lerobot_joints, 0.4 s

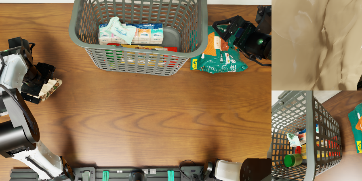R joints -16 86 90 -53 -35 21, 395 -257 324, 67 41 -62, -11 -77 -62, 107. L joints 17 108 74 -57 1 -53, 322 354 65, 0 0 -100, 95 -32 0, 101. Camera 19 32 902, 33 -3 -94, -1 -100 3
{"right_j1.pos": -15.6, "right_j2.pos": 85.7, "right_j3.pos": 89.7, "right_j4.pos": -52.7, "right_j5.pos": -34.7, "right_j6.pos": 20.6, "right_grip.pos": 99, "left_j1.pos": 16.9, "left_j2.pos": 108.5, "left_j3.pos": 74.0, "left_j4.pos": -56.6, "left_j5.pos": 1.5, "left_j6.pos": -53.2, "left_grip.pos": 93}

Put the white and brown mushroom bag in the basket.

{"right_j1.pos": -18.0, "right_j2.pos": 85.0, "right_j3.pos": 86.0, "right_j4.pos": -48.6, "right_j5.pos": -38.0, "right_j6.pos": 21.3, "right_grip.pos": 100, "left_j1.pos": 16.0, "left_j2.pos": 105.6, "left_j3.pos": 73.8, "left_j4.pos": -58.1, "left_j5.pos": 3.5, "left_j6.pos": -49.9, "left_grip.pos": 56}
